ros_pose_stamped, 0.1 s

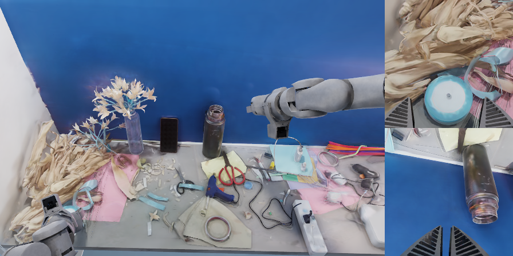R 691 -184 326, 74 15 -65, -20 98 -1, 10. L 408 439 63, 57 36 -74, 53 -85 0, 94. Camera -35 39 876, 75 -2 -66, 1 -100 3
right_pose: {position: {x: 0.6913, y: -0.1840, z: 0.3264}, orientation: {x: -0.094, y: 0.905, z: 0.038, w: 0.414}}
right_gripper: {position: 0.0100}
left_pose: {position: {x: 0.4083, y: 0.4392, z: 0.0631}, orientation: {x: -0.896, y: -0.255, z: -0.349, w: 0.102}}
left_gripper: {position: 0.0941}

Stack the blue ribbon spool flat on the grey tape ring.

right_pose: {position: {x: 0.6913, y: -0.1842, z: 0.3264}, orientation: {x: -0.094, y: 0.905, z: 0.038, w: 0.414}}
right_gripper: {position: 0.0094}
left_pose: {position: {x: 0.4113, y: 0.4423, z: 0.0608}, orientation: {x: -0.895, y: -0.254, z: -0.351, w: 0.105}}
left_gripper: {position: 0.0948}
